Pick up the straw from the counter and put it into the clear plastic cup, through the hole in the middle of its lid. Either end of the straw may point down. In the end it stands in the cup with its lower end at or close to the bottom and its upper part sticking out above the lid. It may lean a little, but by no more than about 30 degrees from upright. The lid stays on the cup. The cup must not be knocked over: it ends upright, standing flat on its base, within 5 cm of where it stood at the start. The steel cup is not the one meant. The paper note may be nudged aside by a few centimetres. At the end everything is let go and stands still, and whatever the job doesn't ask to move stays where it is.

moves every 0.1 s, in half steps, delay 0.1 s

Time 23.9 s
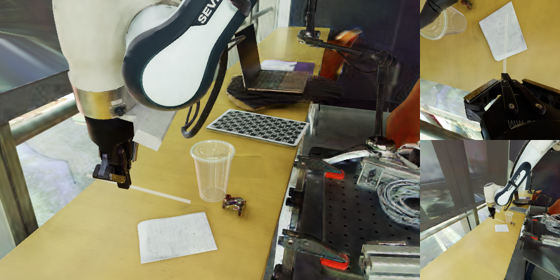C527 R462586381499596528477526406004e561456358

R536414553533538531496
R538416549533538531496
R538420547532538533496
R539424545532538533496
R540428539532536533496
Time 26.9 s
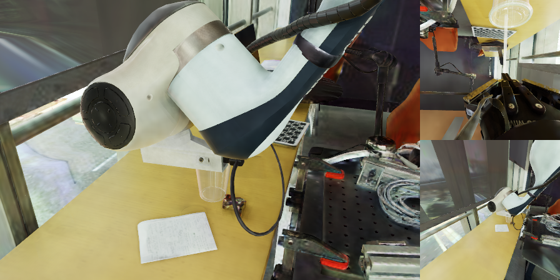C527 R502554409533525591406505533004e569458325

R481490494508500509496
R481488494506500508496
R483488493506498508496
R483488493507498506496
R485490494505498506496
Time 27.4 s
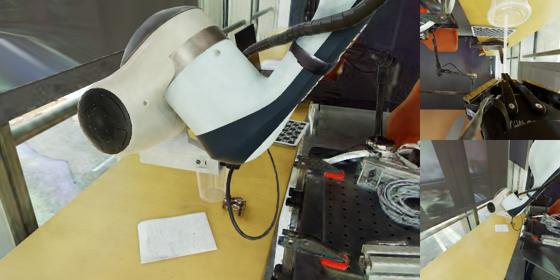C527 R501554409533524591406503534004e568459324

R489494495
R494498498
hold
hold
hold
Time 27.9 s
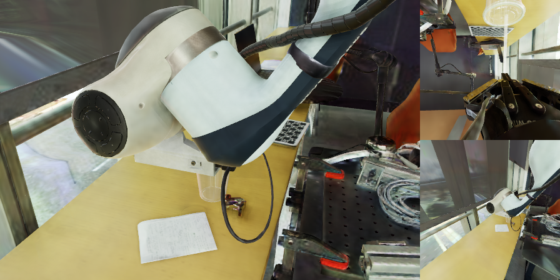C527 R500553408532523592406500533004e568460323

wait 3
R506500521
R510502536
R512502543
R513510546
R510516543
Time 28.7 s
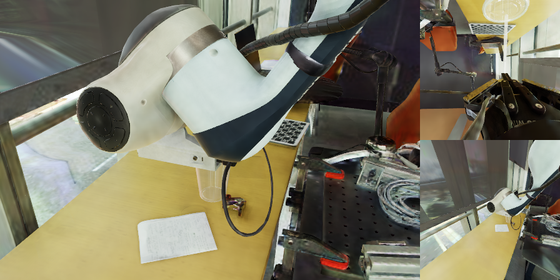C527 R501552411533521592406500534004e568460324

R509518538
R507518533
R503516524
R503520520
R501522517
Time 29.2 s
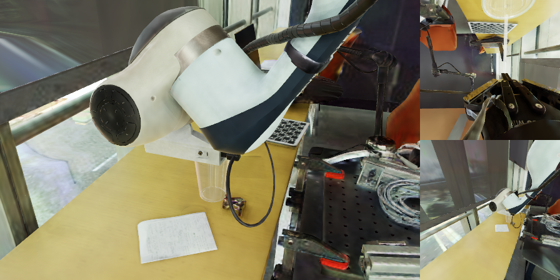C527 R503553416534521592406500535004e567460325

R501526519
R501528519
R499524516
R498520514
R499516510
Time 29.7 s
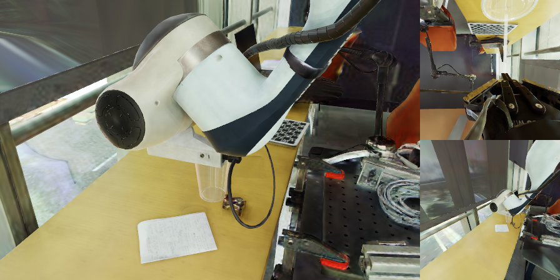C527 R504555418534521592406500535004e566461325

R498514508
R498512508
R498512508
R500510508
R501508504
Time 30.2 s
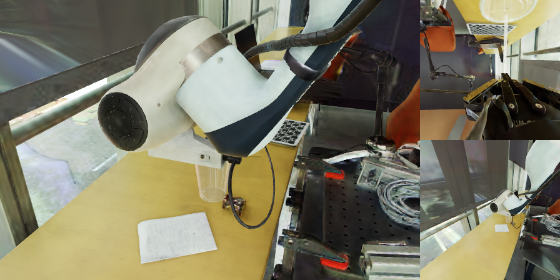C527 R503556419532521592406500533004e566461326

R502504501
R501502496
R502500494
R502500494
R501498496
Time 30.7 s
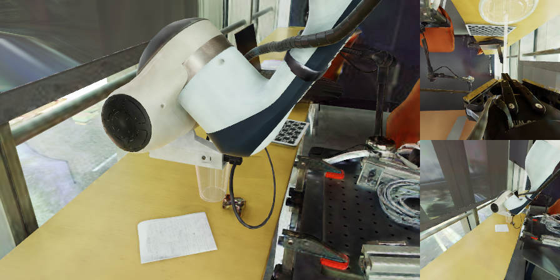C527 R503557420532522592405500532004e565461326

R502496499
R502496501
R504496501
hold
hold
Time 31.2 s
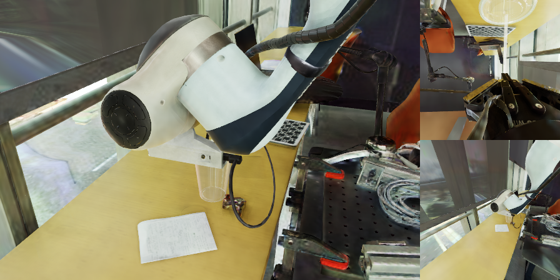C527 R503557419532523592405500533004e566460327

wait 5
R498506499
R498512499
R498516499
R498520499
R498524499
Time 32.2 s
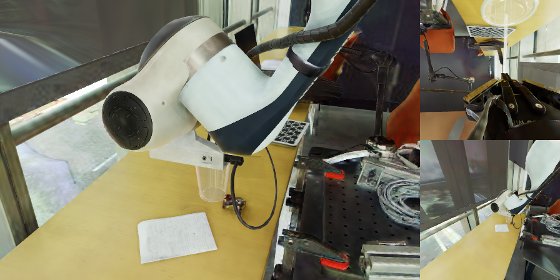C527 R503557419532524592405501533004e566460327

R496524501
R495526503
R495528503
R493528504
R491532503
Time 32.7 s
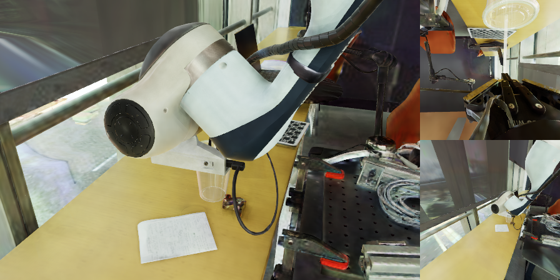C527 R504560418532524592405501533004e565461327

R491532503
R489532503
R487534502
R487534502
R487534502
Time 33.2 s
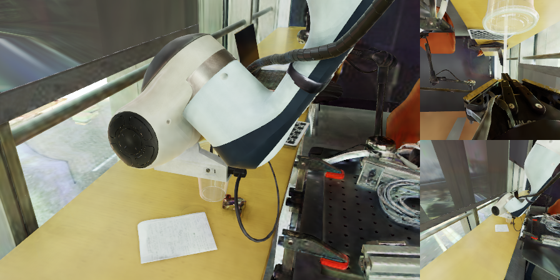C527 R505563418532523592405501532004e564462327

R487534502
R487536502
R487536502
R487538500
R489538501
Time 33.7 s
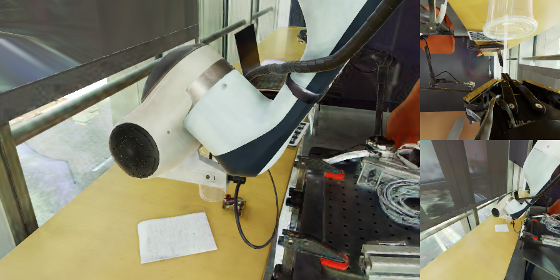C527 R504566418531523592405501532004e563464326

R489536501
R489538501
R489538501
R489538503
R489538503
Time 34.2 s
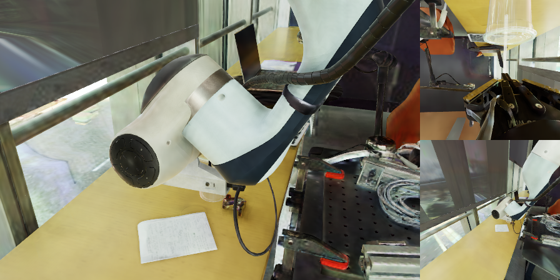C527 R504569417531523592405501532004e561467326

R491540503
R491538502
R491538502
R489540501
R489538501
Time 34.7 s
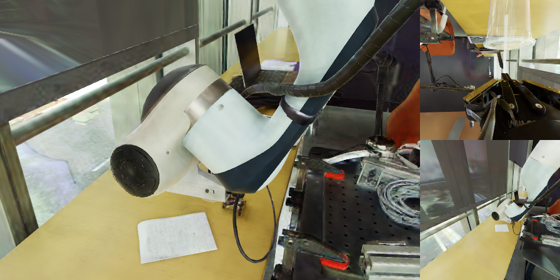C527 R504572417531523592405501532004e560469326

R491540502
R491540502
R491540503
R491540503
R491540503
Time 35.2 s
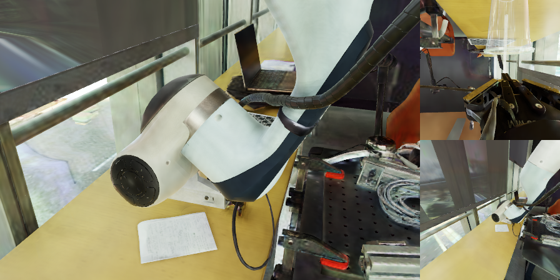C527 R504575417531523592405501532004e559471325

R491538502
R491540502
R491540502
R493540502
R493542502
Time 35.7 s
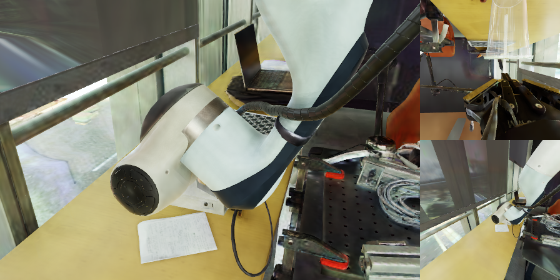C527 R503578416531523592405501532004e558473325

R493542502
R493540504
R493534504
R493530504
R493526504
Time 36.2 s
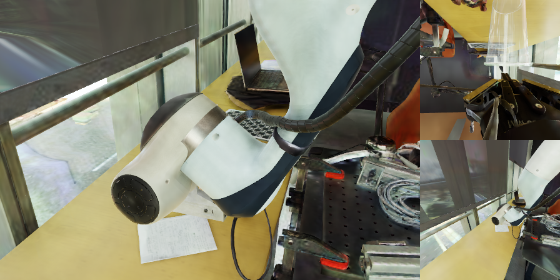C527 R503581416531522592405501532004e557476325

R493524504
R494524505
R494524505
R494520505
R494514505
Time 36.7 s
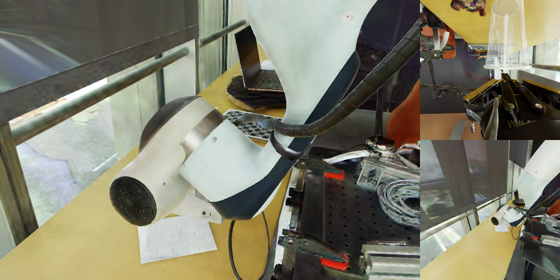C527 R503583416532523592405500533004e556477325

R497506503
R497498503
R498494501
R499492502
R500492500
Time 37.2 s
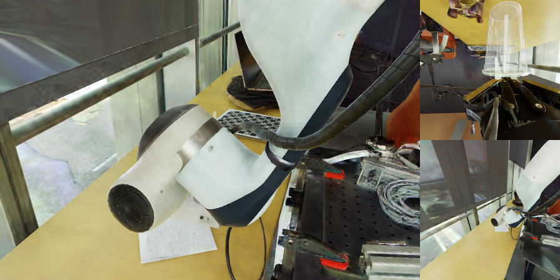C527 R502585417532523592406500533004e555480325

R502494499
R503496497
R504496495
R504496495
R504496495
R505496497
R504498499
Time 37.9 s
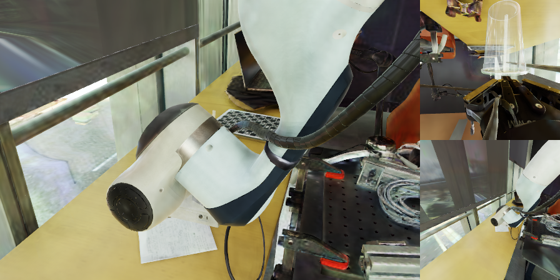C527 R502584417532523592405500533004e555480325

R506498500
R506498500
R504498499
hold
hold
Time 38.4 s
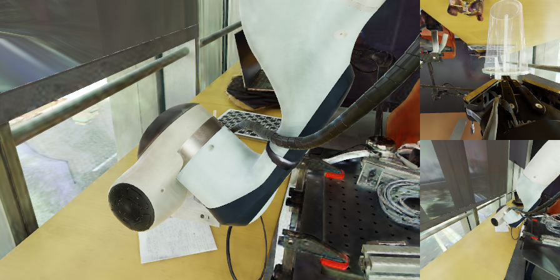C527 R502584417532522592406500533004e556480324

hold
hold
hold
hold
hold
R498502499500500500528
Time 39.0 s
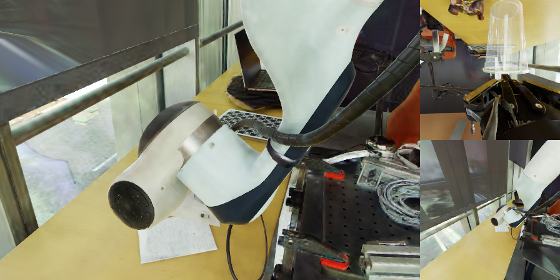C527 R503584417532523592406500533004e556479324

R498500499500500500528
R498500499500500500527
R498500499500500500516
R498500499500500500507
R498500499
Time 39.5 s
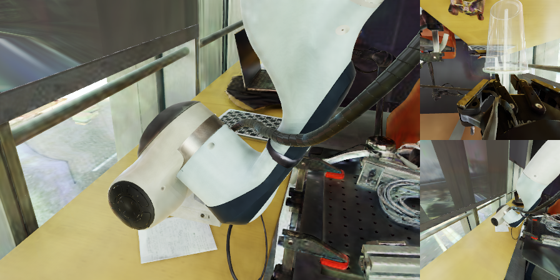C527 R503584417532523592406500533033e556479324

R498500499
R498500499
R498500499
R498500499
R498500499
R498500499
R494496486
R490494472
R482484447
R478474427
R481472425
R482466426
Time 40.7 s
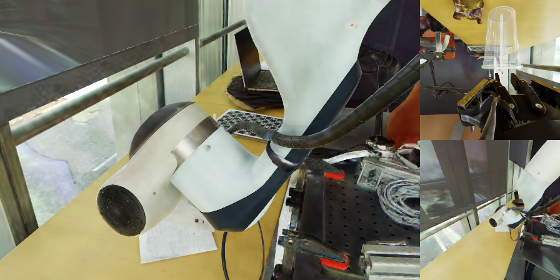C527 R499582410531524592405500531033e557478323

R486466435
R491466447
R492470456
R496476465
R496472463
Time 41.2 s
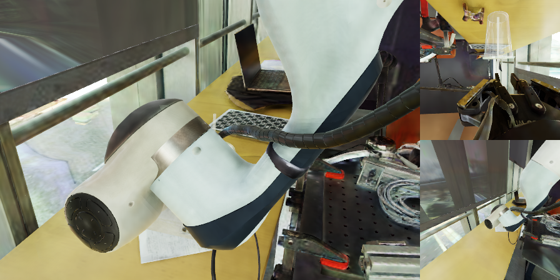C527 R495577399530524592405500531033e560476319

R496464459
R500470466
R503480476
R506490487
R509496497
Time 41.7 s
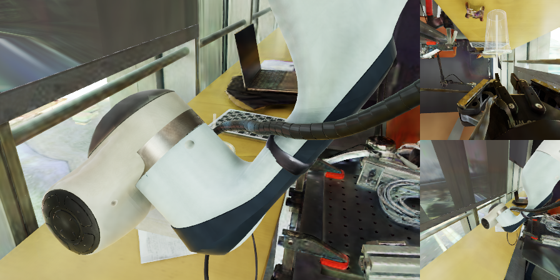C527 R493572393530524592405500531033e561475318

R509498498
R507500498
R502502499
hold
hold
